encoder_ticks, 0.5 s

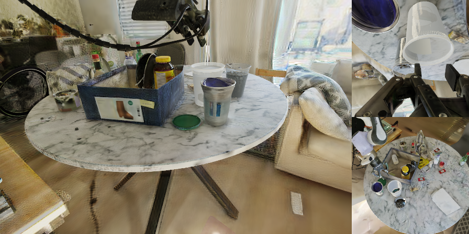R joints -3 15 -28 -120 66 156 -79, 594 -334 224, 60 -4 -80, 12 99 4, 41. Camera 92 -646 280, 69 56 -46, 61 -79 -5
2011,2215,1732,678,2803,3825,1154,41

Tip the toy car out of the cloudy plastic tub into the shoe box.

1941,2345,1796,809,3046,3846,961,40
